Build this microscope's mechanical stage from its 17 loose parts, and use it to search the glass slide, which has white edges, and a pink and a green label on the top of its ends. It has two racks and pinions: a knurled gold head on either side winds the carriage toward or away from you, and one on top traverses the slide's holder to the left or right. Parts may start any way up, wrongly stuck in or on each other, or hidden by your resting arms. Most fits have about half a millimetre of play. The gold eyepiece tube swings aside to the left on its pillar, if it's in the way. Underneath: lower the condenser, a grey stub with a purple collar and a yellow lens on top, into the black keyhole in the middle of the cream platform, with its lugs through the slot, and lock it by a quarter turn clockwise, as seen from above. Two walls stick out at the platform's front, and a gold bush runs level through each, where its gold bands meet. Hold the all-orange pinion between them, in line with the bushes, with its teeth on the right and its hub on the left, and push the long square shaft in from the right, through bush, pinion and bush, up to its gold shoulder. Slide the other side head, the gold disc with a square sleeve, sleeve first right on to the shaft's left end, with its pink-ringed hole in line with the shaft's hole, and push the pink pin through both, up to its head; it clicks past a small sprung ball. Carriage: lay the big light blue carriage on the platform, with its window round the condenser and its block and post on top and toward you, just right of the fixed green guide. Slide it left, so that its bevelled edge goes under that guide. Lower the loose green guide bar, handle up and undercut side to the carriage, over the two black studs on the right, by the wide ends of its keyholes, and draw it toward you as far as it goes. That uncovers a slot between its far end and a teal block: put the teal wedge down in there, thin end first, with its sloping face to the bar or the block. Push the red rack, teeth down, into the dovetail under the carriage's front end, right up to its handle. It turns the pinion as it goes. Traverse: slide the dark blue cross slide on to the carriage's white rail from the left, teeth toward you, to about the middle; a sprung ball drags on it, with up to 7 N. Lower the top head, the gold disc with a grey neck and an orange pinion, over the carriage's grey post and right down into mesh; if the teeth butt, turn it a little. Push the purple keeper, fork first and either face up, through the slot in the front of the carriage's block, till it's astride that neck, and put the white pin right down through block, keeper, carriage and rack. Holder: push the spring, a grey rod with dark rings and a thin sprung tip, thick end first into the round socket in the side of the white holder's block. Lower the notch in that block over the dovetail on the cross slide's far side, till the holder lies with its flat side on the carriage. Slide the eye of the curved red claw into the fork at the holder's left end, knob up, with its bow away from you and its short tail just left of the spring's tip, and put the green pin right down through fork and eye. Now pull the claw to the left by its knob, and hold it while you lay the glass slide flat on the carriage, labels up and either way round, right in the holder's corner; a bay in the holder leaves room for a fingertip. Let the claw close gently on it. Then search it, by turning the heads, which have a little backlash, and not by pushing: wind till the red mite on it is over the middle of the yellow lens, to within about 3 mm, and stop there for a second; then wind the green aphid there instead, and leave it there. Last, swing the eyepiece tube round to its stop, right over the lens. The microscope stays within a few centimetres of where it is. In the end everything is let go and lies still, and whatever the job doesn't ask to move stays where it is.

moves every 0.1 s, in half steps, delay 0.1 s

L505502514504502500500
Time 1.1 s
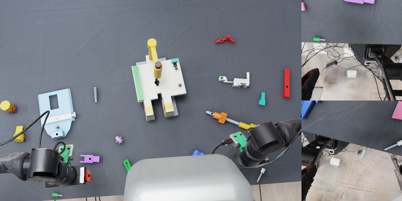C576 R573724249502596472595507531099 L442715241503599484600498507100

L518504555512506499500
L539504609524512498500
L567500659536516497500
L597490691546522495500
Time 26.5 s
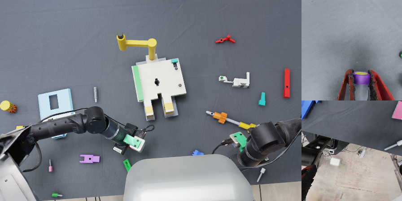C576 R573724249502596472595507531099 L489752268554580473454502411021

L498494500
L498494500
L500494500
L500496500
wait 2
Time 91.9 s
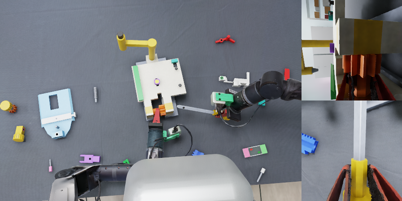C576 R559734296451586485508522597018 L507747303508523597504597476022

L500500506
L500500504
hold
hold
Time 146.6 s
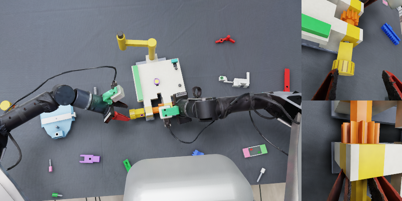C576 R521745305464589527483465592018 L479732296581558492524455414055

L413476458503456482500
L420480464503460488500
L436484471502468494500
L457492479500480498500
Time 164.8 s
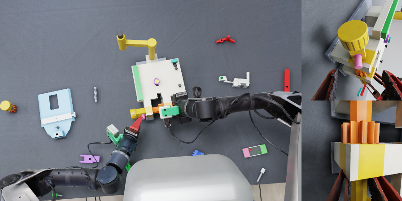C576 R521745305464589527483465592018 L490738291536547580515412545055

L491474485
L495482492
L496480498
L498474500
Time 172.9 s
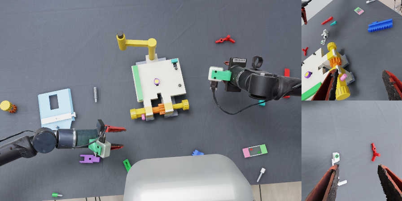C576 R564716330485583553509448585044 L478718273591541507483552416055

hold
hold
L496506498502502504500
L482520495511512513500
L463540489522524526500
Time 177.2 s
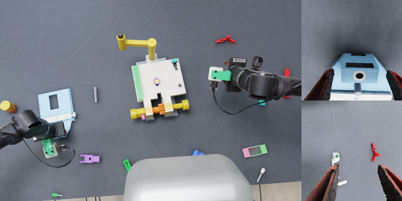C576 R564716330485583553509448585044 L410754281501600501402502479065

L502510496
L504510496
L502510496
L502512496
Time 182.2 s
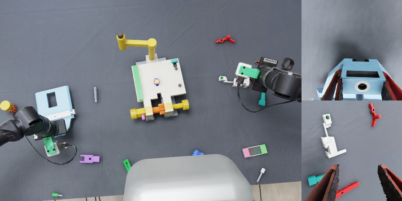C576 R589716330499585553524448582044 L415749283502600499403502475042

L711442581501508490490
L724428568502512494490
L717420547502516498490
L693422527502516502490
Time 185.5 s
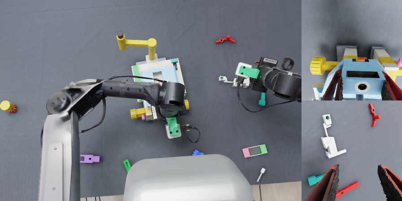C576 R589716330499584554524448582044 L514728294502600501402502482042

L498506502
L498506502
L498506502
L498506504502502502490
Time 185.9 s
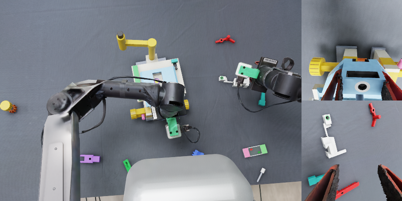C576 R589716330499584554524448582044 L513729294502600501402502482042

L498506504
L498506502
L498506500
L498506502
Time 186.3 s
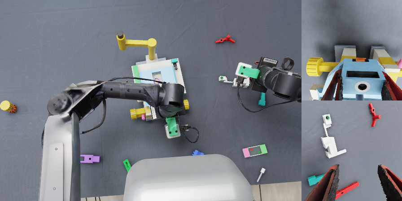C576 R589716330499584554524448582044 L513731295501600502402502482042

hold
hold
hold
hold
hold
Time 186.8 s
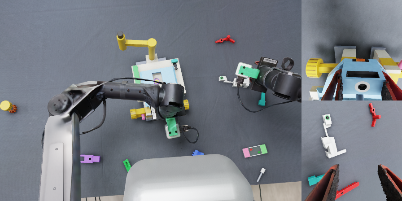C576 R589716330499584554524448582044 L513731295501600501402502483042

L500502500
L500506500
L500508500
L500508498
L500506498
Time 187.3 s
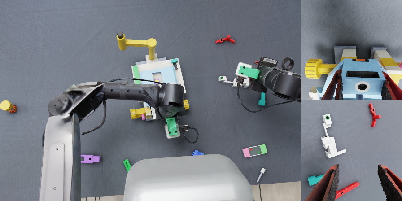C576 R589716330499584554524448582044 L513732295501600502402502483042

L500506498
L500504500
L500504500
L500504500
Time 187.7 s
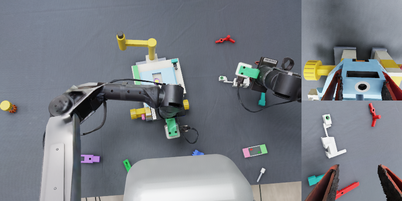C576 R589716330499584554524448582044 L513733295501600501402502483042

L500506500
L500506500
L500506500
L500506498
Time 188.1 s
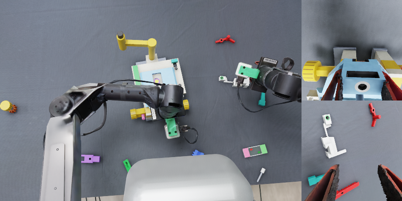C576 R589716330499584554524448582044 L513734295501600502402502483042

L500506498
L500506498
hold
hold
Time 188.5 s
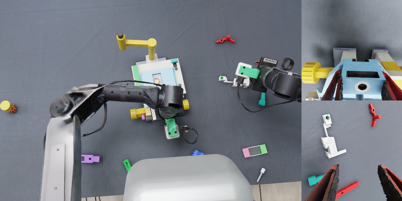C576 R589716330499584554524448582044 L513735295501600502402502483042

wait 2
L498500498
L496500498
L494500498
L494500498
L492500497
L492500495
L492500495
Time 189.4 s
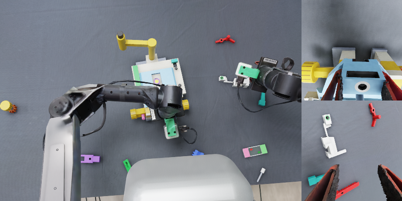C576 R589716330499584554524448582044 L512735295501600502402502483042

L492500495
L492500495
L492500493
L494500496
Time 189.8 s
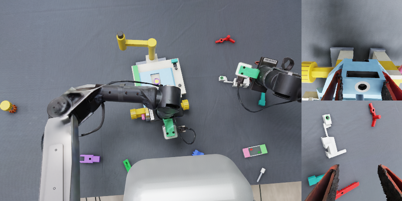C576 R589716330499584554524448582044 L511735295501600502402502483042

L498500496
L498500496
L498500496
L498500496
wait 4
L498500500498498500514
L498500500500498500509
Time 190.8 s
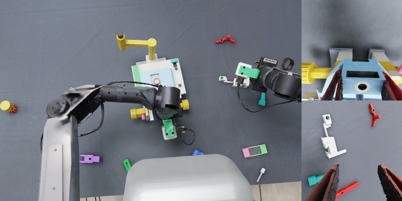C576 R589716330499584554524448582044 L511735294502600502401502483042

L500500502500498500507
L504500500
L506500498
L504498500
L504488500
L504476500
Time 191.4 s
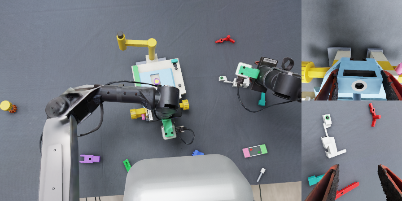C576 R589716330499584554524448582044 L510735294501600502402501482051

L502468500
L504466500
L504466500502502500500
L504476500
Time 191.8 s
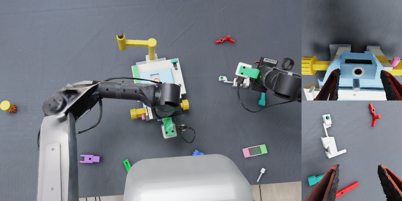C576 R589716330499584554524448582044 L510729295501600502402501482051

L504488496
L502498496
L502500496
L502500496
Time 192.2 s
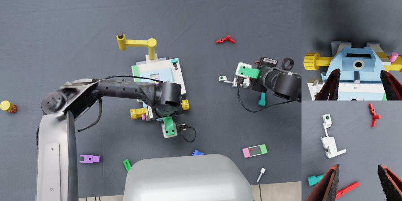C576 R589716330499584554524448582044 L510727295501600503402501483051

L502500496
L502500496
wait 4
L483498517502494500500
L436490560506478502500
L368476615512458507500
L294456660515436509500
L244438667519426509500
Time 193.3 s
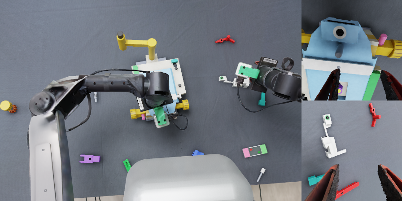C576 R589716330499584554524448582044 L492724311497600507408500461051

L320452604514450505500
L314446581514452503500
L299438572516448501500
L275432567518444503500
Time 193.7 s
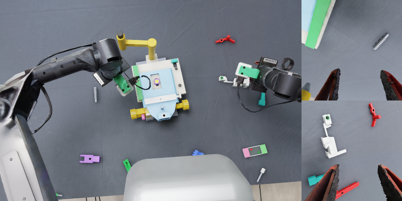C576 R589716330499584554524448582044 L462715327491599513424502436051

L331446538512460503500
L419474514506482500500
L476492504
L494498504
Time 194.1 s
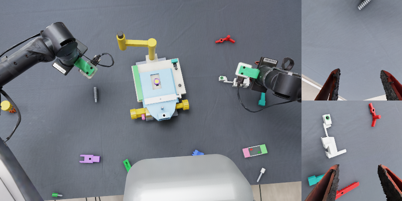C576 R589716330499584554524448582044 L435708334487598517440506420051

L498500502
L498500502
L498500502
R461522485492488505500
R360574434473456520500
R249622358451424539500
R315588387464446528500
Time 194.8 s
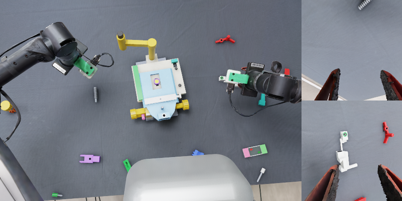C576 R573724323482589542512460591044 L436708334487598517440506420051

R308572350462444533500
R300554320457440543500
R355540360466460530500
R416514412481476517500
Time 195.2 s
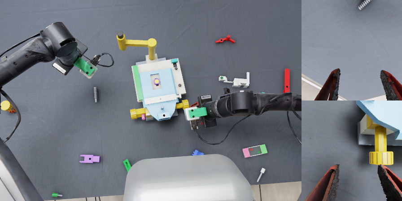C576 R531738289448586499478488597044 L436708334487598517440506420051

R468504466491490507500
R483504481496496504500
R496502498
hold
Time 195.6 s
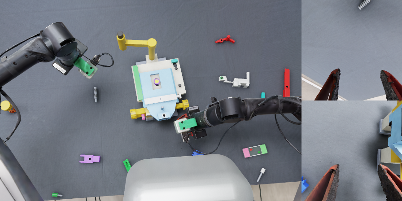C576 R528738285446584495474489596044 L436707334487598517440506420051

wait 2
R479512483496496506500
R424534435485484517500
R364550374474474530500
R327546330467470542500
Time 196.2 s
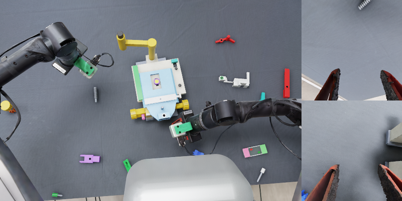C576 R519742278440579487469493595044 L436707334487598517440506420051

R336526326469472542500
R386510374476482528500
R446502440489492513500
R485502491
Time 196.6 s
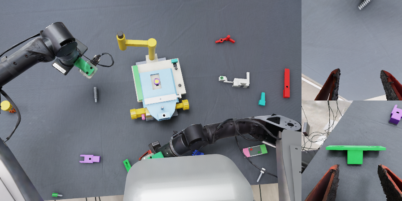C576 R493747250428559464455501589044 L436707334487598517440506420051

R500502504
R500500504
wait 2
R494510500500500500507
R488518497500500500507
R486522493
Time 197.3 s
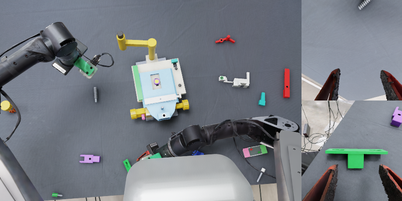C576 R492748250428559464455501589049 L436707334487598517440506420051

R485520489
R487518491498500502500
R488516493
R490516493
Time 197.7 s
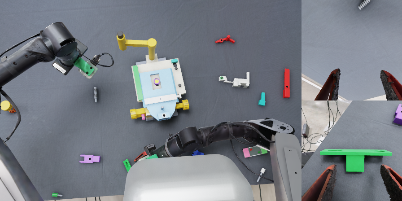C576 R489752249427558464455500590051 L436707334487598517440506420051

R490514493
R492510493
R492508493
R492508495
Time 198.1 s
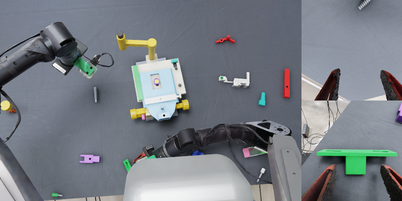C576 R488754248427558463456501590051 L436707334487598517440506420051

R492508493
R492508495
R492508495
R494506496
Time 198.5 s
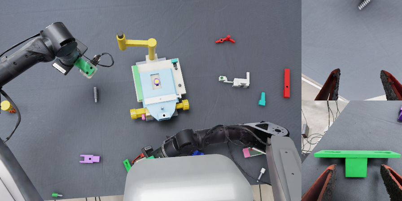C576 R487755248427558463456501590051 L436707334487598517440506420051

R494506494
R494506496
R494506496
R496506496
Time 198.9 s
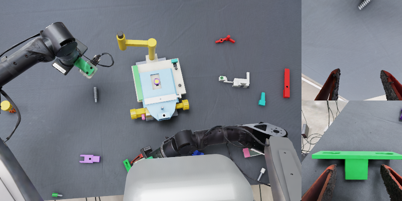C576 R486756247427558463455501590051 L436707334487598517440506420051

R496506496
R496506498
R494504498
R494504496
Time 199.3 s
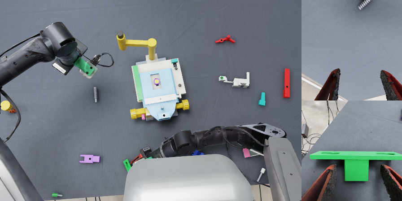C576 R486757247427558463455501590051 L436707334487598517440506420051

R494504496
R496506496
R496506496
R496504496
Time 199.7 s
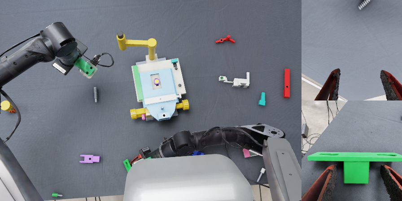C576 R485758247427558463455501590051 L436707334487598517440506420051

R498502498
hold
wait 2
R498500498500500502460
R498500498500500502460
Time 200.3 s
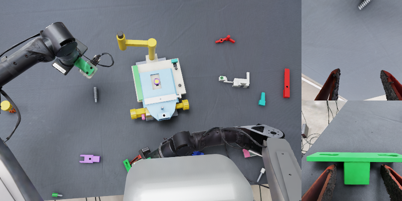C576 R485758246427558463455501590044 L436707334487598517440506420051

R500502498500500500463
R502502500500500500473
R500500500500500500473
R500500500500500500473
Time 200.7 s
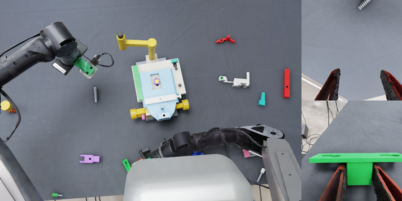C576 R485758246427557463455500590027 L436707334487598517440506420051

R502490502
R502478502
R502468504
R502462504502500500490
R504464506
R502476502
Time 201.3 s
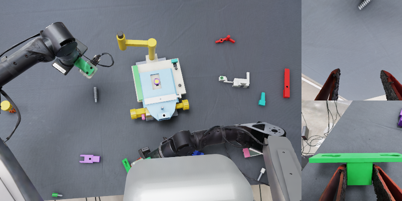C576 R485753246427557463456501590027 L436707334487598517440506420051

R502488502
R502494500
R502494500
R502494500
R500494500
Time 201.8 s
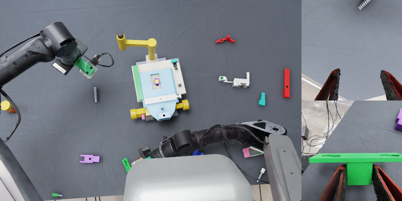C576 R485752247427557464456501590027 L436707334487598517440506420051

R500496500
hold
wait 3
R502496504498500498490
R507486515492504493490
